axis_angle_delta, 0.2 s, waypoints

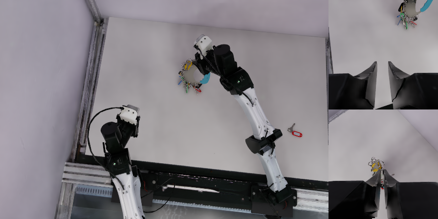R 494 99 247, 52 69 -51, 79 -61 -2, 1. L 241 315 232, 87 -24 -43, -26 -97 2, 19. Camera 11 173 1369, 23 3 -97, 11 -99 0

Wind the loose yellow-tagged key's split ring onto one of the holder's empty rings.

right position: 0.4 -0.3 0.3; rotation: -0.17 -0.57 -0.81 0.8; gripper: 0.0
left position: 0.0 0.0 0.0; gripper: 2.0
